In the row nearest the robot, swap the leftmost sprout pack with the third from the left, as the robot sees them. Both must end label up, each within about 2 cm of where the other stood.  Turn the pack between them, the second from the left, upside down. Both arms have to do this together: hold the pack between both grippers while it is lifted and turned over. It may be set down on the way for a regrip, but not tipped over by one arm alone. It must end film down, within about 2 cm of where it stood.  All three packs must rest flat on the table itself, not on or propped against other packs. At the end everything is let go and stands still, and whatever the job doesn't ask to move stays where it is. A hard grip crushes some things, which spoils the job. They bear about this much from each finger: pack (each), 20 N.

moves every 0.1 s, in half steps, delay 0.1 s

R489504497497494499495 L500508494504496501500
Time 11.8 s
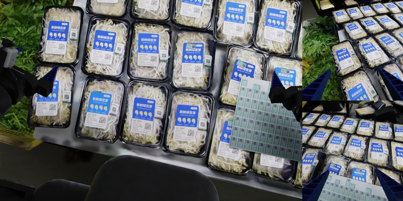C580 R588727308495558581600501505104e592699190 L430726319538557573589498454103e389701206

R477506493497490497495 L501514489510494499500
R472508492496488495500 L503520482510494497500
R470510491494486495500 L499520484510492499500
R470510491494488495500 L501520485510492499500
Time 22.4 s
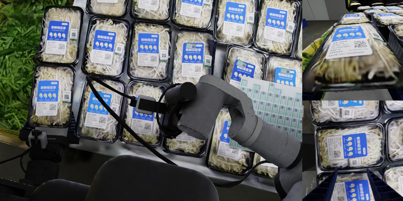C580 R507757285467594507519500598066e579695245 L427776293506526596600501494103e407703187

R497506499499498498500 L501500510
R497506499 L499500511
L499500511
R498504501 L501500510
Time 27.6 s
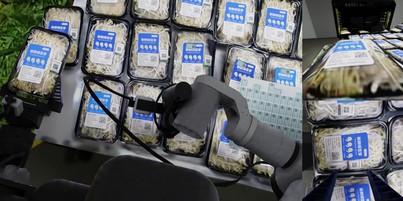C580 R506760285469595506519500598066e577696245 L427743316527507596596500473098e386695200

L501500531501504502500
L501500531500504500500
L502500527
L502500525500504500500
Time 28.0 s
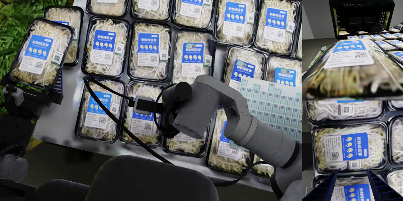C580 R506760285469595506519500598066e577696245 L428743321530507595595500470098e385696205

L501500529
L501502531499504503500
L501502531499504503500
L501500531500504500500
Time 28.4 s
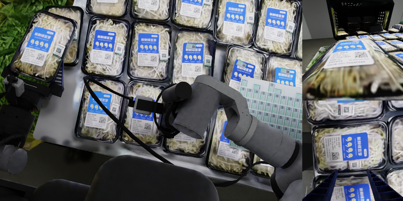C580 R506760285469595506519500598066e577696245 L428743327533508594594501467098e384697210

L501500531500504500500
L503502530500504500500
L502502520
L502504520499504503500
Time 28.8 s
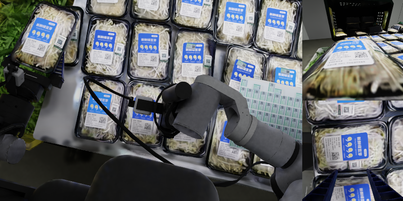C580 R506760285469595506519500598066e577696245 L429743333535507593594500465098e382698216

L502506525
L501502531500504500500
L503504529498506501500
L501504531499506503500
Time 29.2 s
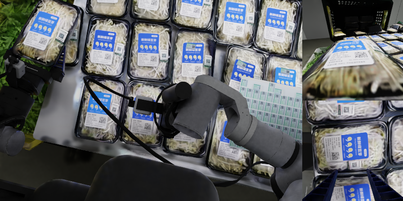C580 R506760285469595506519500598066e577696245 L430744338538508592592500461098e382698222

L503506530
L502504518
L500508515497504503500
L501516516495506504500
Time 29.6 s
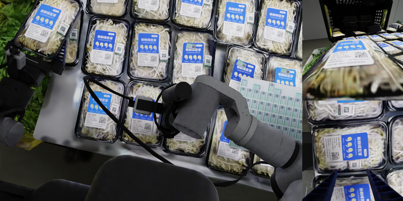C580 R506760285469595506519500598066e577696245 L430745342541510591591500459098e381697228

L500514521495506504500
L502514518494504502500
L499512517497504503500
L500510513
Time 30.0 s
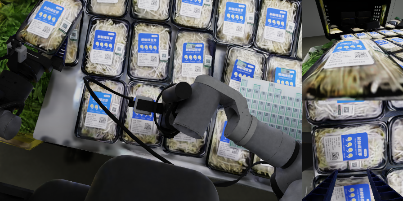C580 R506760285469595506519500598066e577696245 L431748345544514589590500456098e380696233

L498510507497502503500
L499512503495502504500
L499514503495502504500
L499514503494502502500
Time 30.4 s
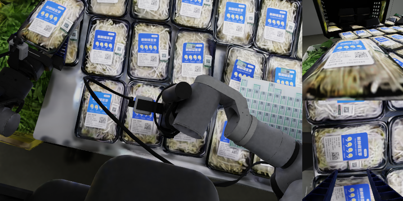C580 R506760285469595506519500598066e577696245 L431750346545517588589501454098e379695235

L498514501
L496516499495502504500
L497516499495502504500
L497516499495502504500
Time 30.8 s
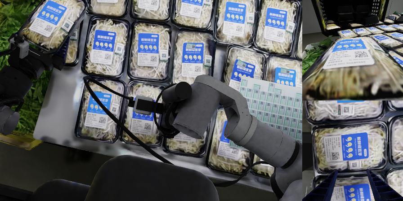C580 R506760285469595506519500598066e577696245 L431751346546519587588500453098e379694237

L497516499
L496516499495500504500
L496516499495500504500
L496514499495500504500
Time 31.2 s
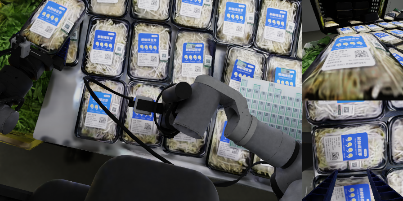C580 R506760285469595506519500598066e577696245 L431753346546522586588500452098e379694238

L497514499495500504500
L497514499495500504500
L498512501494500502500
L498508501
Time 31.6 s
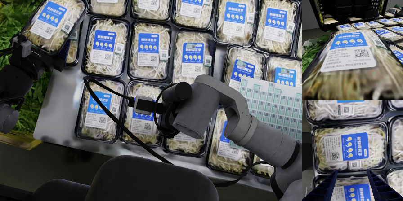C580 R506760285469595506519500598066e577696245 L431755346546525585588500452098e379694238

L497506499
L497506499498500501514
L497506499498500501506
L496504499501500502505
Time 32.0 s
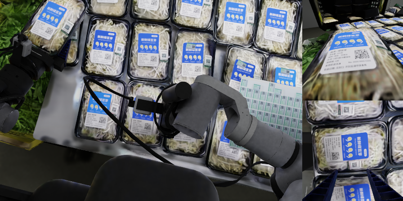C580 R506760285469595506519500598066e577696245 L431755346547525585588500452102e379694238

L496506499
L497506499
hold
hold
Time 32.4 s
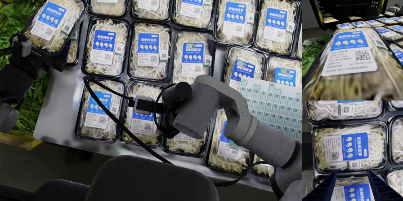C580 R506760285469595506519500598066e577696245 L431756346546526585588501452103e379694239

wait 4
R500504500
R500510500
R500514500
R500514500
R500514500
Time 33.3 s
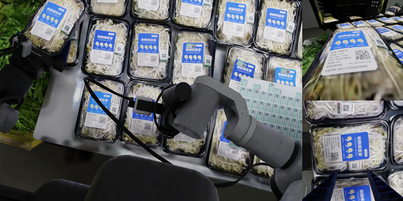C580 R506762285469595506519500598066e577696245 L431756346546526585588501452103e379694239

R500514500
R500514500
R500500500
R500500500
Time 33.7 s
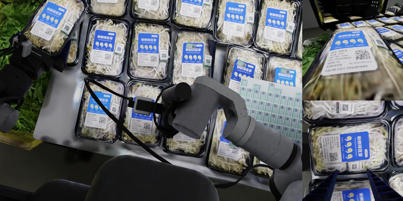C580 R506763285469595506519500598066e577697244 L431756346546526585588501452103e379694239

R500500500
hold
R494500500
R487500498
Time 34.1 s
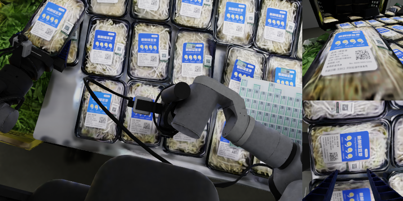C580 R505763285469595506519500598066e576697245 L431756346546526585588501452103e379694239

R480500498
R480502498
R489502499
R491502499
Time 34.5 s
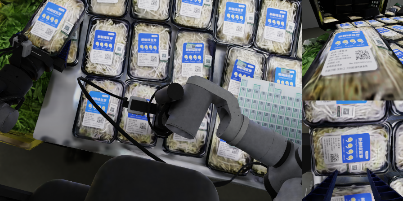C580 R502763285469595506519500598066e574697246 L431756346546526585588501452103e379694239

R489502499
R487502498
R487502498
R487502498
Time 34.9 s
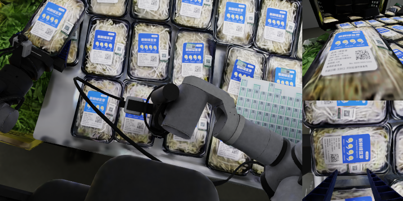C580 R499763285469595506519500598066e572698247 L431756346546526585588501452103e379694239

R487502498
R493504498
R499504496
R501502497
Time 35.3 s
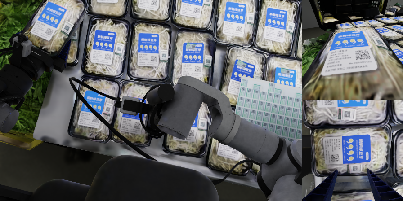C580 R498763285469595506519500598066e572698247 L431756346546526585588501452103e379694239

hold
R501504497
R501504497
R501504497
R501504497
R527502493
R553502487
R544504492
R516504497
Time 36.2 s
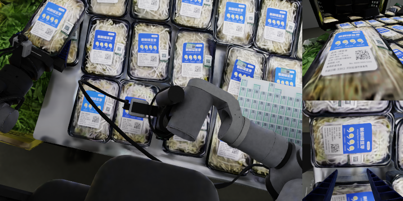C580 R505764283470595506519500598066e575698245 L431756346546526585588501452103e379694239

R504516501
R504530501
R504526499
R499516498
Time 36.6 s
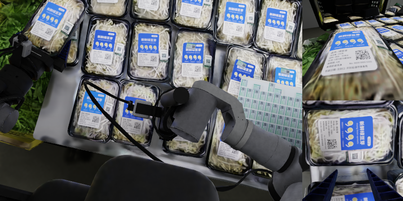C580 R505768283469595506519500598066e576699243 L431756346546526585588501452103e379694239

R483506499
R469504495
R463500495
R462498499
